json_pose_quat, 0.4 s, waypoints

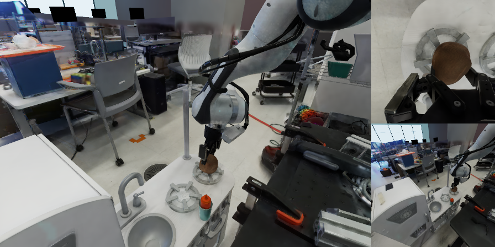R 630 -129 78, 4 15 -99, -8 99 14, 58. Camera 270 427 631, 57 -65 -49, -75 -66 0
{"arm": {"position": [0.630, -0.129, 0.078], "rotation": [0.022, -0.037, 0.996, 0.073], "gripper": 0.058}}

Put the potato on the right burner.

{"arm": {"position": [0.633, -0.129, 0.086], "rotation": [0.022, -0.038, 0.996, 0.073], "gripper": 0.019}}
